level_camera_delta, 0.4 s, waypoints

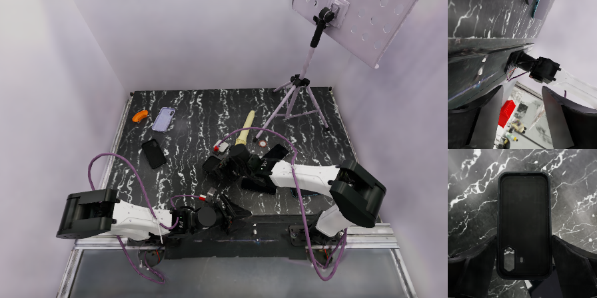R -15 775 358, -64 65 42, 57 2 82, 75. L 55 764 171, 82 43 37, 27 -87 41, 54. Camera 851, -2 86 51, 100 2 0

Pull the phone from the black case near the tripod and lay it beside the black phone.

R433486499504487507459 L495503461501511500501
